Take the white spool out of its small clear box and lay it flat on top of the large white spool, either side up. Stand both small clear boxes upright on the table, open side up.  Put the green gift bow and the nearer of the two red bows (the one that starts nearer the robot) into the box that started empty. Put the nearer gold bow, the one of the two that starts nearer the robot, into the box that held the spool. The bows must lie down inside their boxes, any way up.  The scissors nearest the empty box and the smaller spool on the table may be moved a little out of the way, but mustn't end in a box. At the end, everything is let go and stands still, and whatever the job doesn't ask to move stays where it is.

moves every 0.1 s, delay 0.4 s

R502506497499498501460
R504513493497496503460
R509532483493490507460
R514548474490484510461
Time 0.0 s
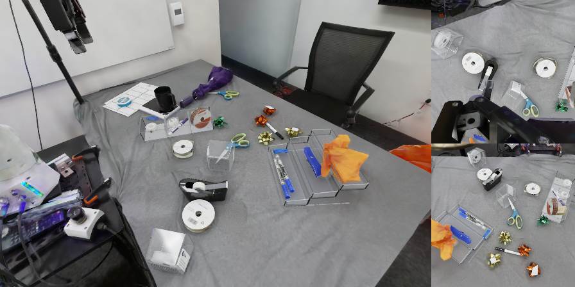C542 R429533368508600495472507596088e309478339

R519564466487479513471
R524574463485476514481
R526578462484474515491
R527579462483473516500
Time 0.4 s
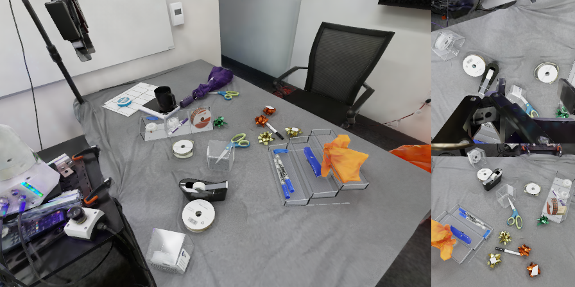C542 R430537365505600492467509594059e311477340

R527579461483472516500
R527578461483472516500
R527578461484472516500
R527578461484473517500
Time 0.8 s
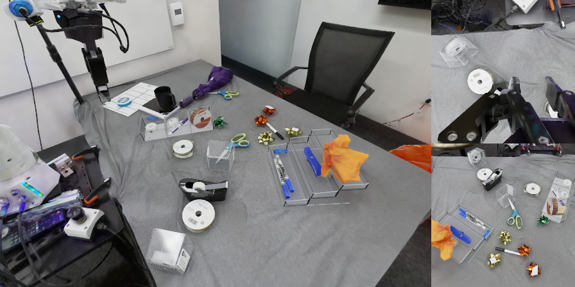C542 R435558354493597477446516582035e324472343

R528578460484473517500
R529578459483473517500
R530577459484473517500
R531575459484474516500
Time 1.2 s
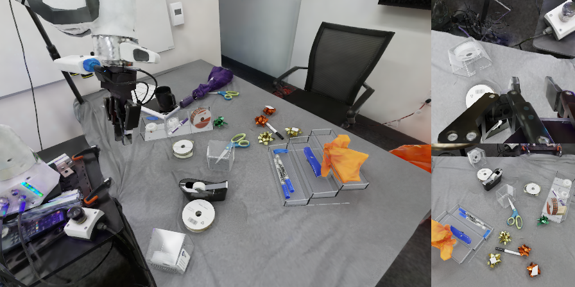C542 R441581342487590458423518562035e344469350

R531566463486477514500
R529558467488480513500
R525542475491485509500
R522529482494489506500
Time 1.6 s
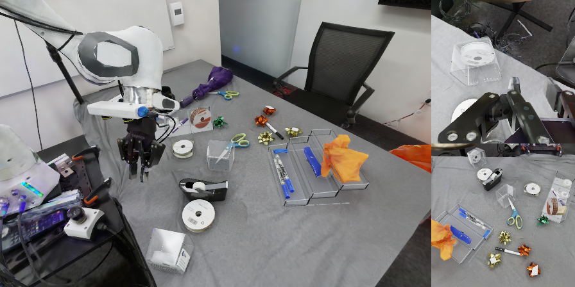C542 R446601333486580442409513540035e363471358

R518515488497493503500
R514505493499496501500
R512500495
R510498496
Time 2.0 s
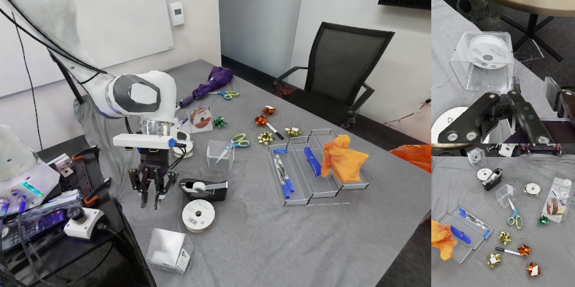C542 R451620323489568428402503518035e384481366

R508498496
R507498496
R505499497
R503500498
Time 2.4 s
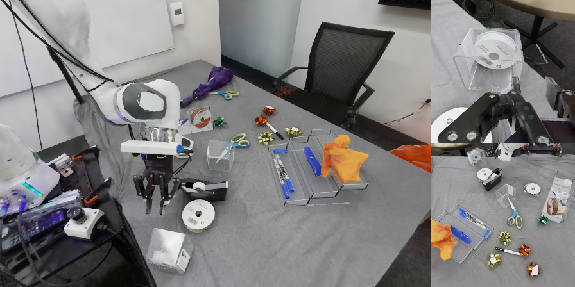C542 R453623321490566426401501514035e389484368

hold
hold
hold
hold
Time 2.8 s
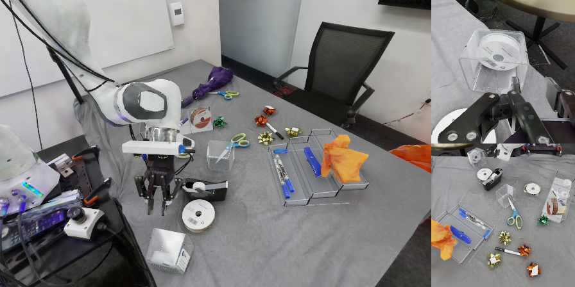C542 R455623320491567426401501513035e389484368

R499506494
R498512488
R496524475500498500500
R493535465
R492534467
R491530473499500499500
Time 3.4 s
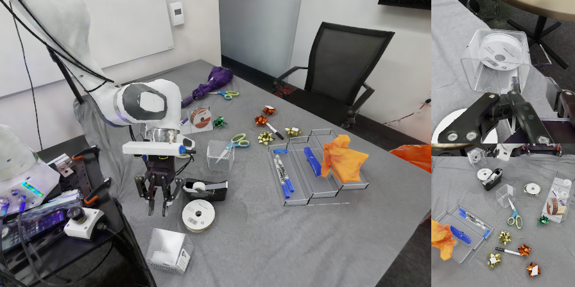C542 R455623320492567426401501512035e390484367

R495519486
R499509495
R502503500499501498465
R503500501500501498465
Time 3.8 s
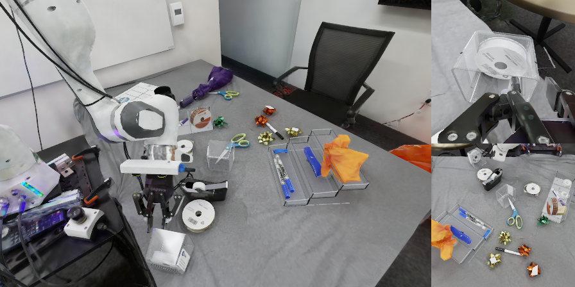C542 R454631310493567426400500509035e394488366

R503500501500501498468
R501501501500501498479
R500501501499501498489
hold
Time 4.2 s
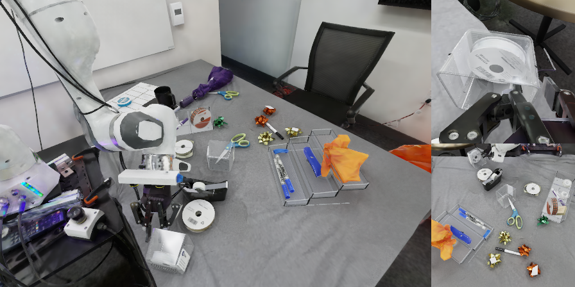C542 R453635308493567426400499509026e397490366

hold
hold
hold
hold
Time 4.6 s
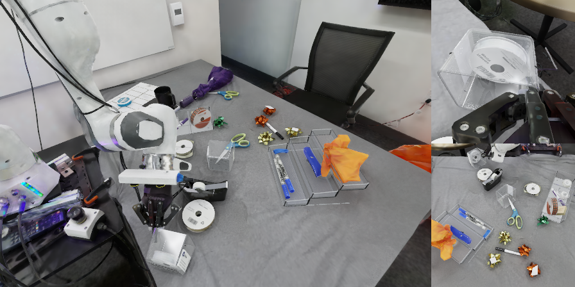C542 R453634308494567426400501509003e397490366

hold
hold
R500496499498498501497
R502492496495495501497
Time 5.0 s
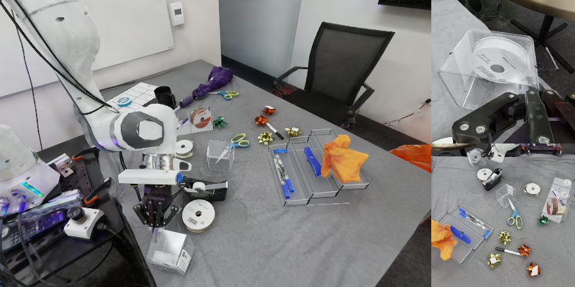C542 R453634308494567426400502510003e397490366

R505491487492489501497
R507490478489483501497
R508491471487480500497
R508492469486478500497
R508494470486477500497
R509494472486477500497
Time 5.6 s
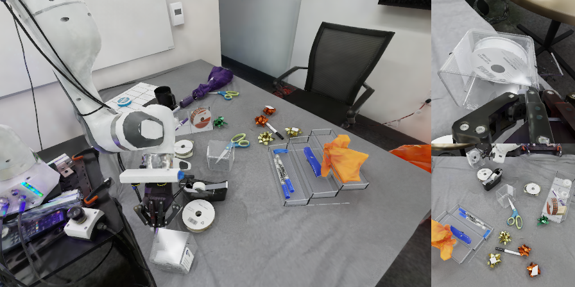C542 R455634307500564423400502502003e398491367

R506495481484482499497
R504495489482487498497
R502494498479492496497
R501494505477494494497
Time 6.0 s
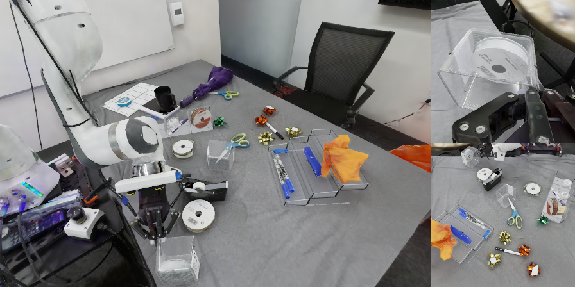C542 R459632297519552417403500478003e400493369

R500494507479496494497
R499495506481498495497
R499495502487500496497
R500495499492501498497
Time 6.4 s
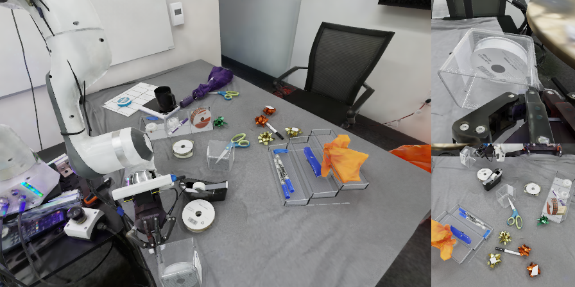C542 R460633294532538413406497465003e403498374

R500495497496502499497
R500495496497503499497
R499495496498503499497
R499495496498503499497
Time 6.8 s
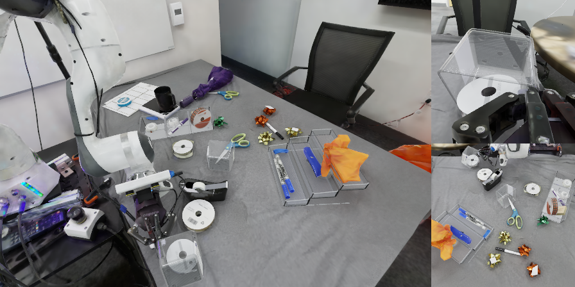C542 R460633296537523410408496461003e406505383

R499495497498502499497
R499496498
R499497498
hold
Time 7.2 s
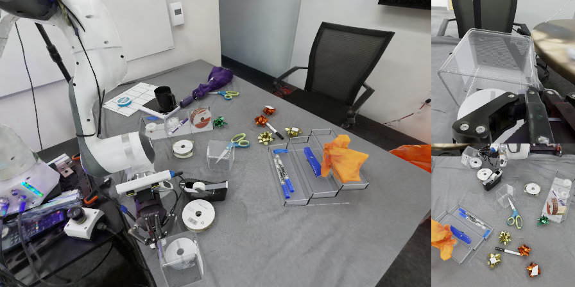C542 R460633296537521410408495461003e406507384

hold
hold
hold
hold
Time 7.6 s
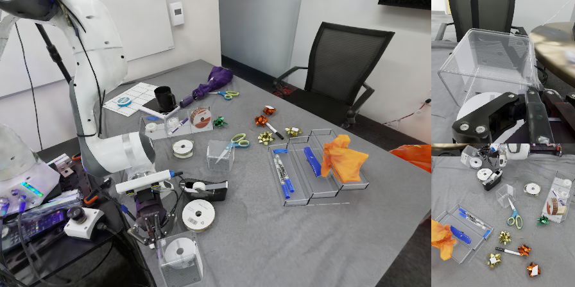C542 R460632296536519409408496462003e406507384

hold
hold
hold
R503499492
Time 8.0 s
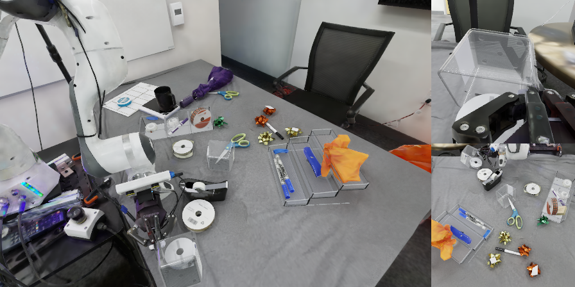C542 R460632295536519409407496463003e407507383

R505498484
R509498471
R512498460
R514497459502500500497
R514498462504500500497
R515493478511502498497
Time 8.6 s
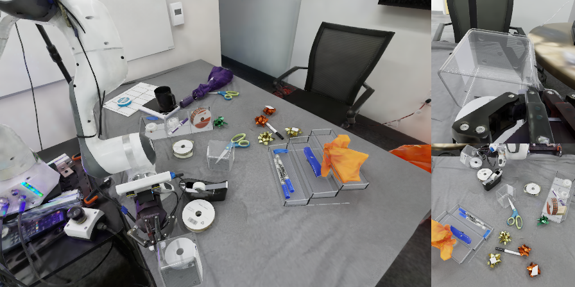C542 R460632295536519409407495463003e407507383

R516486493517504496497
R518486506525506493497
R520487514530509491497
R519491515534511490497
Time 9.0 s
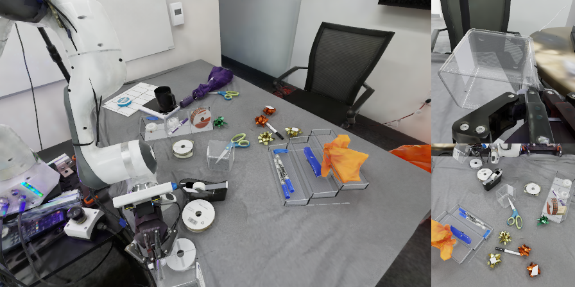C542 R463628282534519408406497465003e408506376

R518494515536512490497
R518496516536512489497
R518497517536512489497
R520498519536511488497
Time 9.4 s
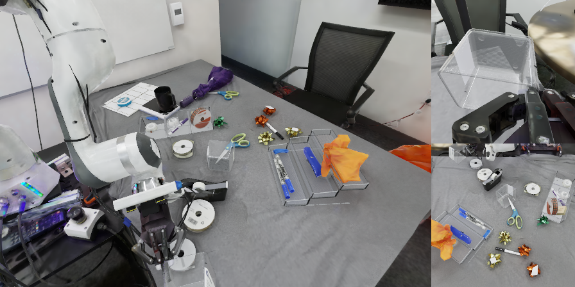C542 R469625283530535411405511472003e404498369

R521498521535511488497
R522499521535510488497
R522499522535510488497
R523500522535510488497
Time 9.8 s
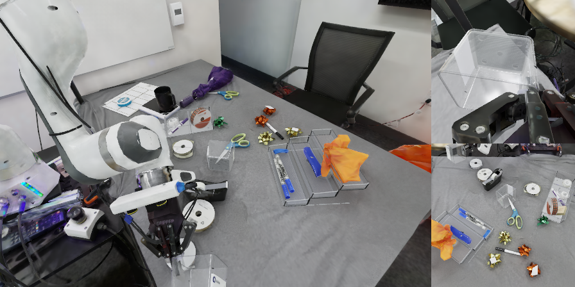C542 R474623286523561424404528493003e398490359

R523500522534510487497
R523501522534510487497
R522502522534510487497
R521503522534510487497
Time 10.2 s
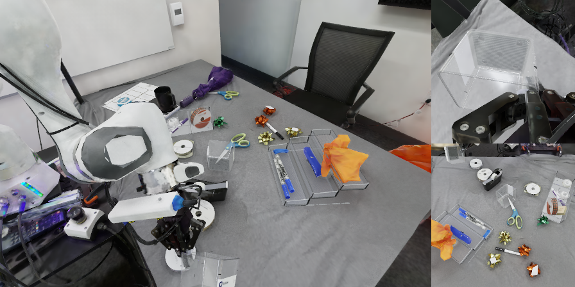C542 R480622290523581446409537517003e394487350

R521504521533511486497
R521509520533511485497
R523516520533512486497
R525522520534513485497
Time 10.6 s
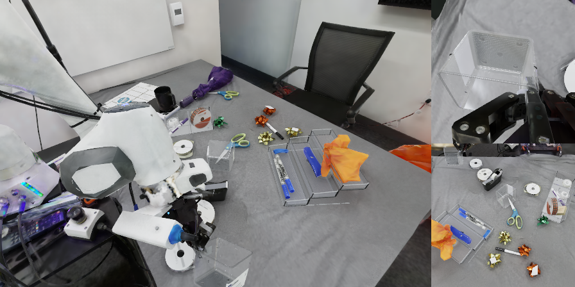C542 R487621295527592473417537542003e390486337

R530524519535514485497
R532524517532513485497
R532523514529512486497
R528524511521509489497
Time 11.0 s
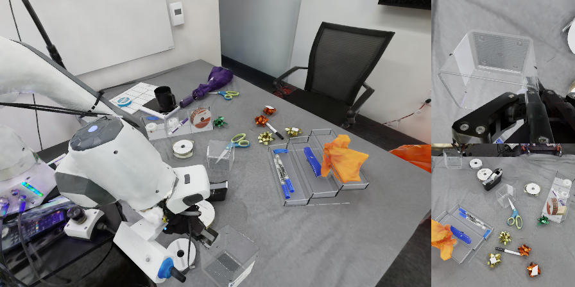C542 R491620300536593499427528562003e382489320

R523525509515507491497
R519526508509505494497
R515526508505504496497
R512524507503503497497
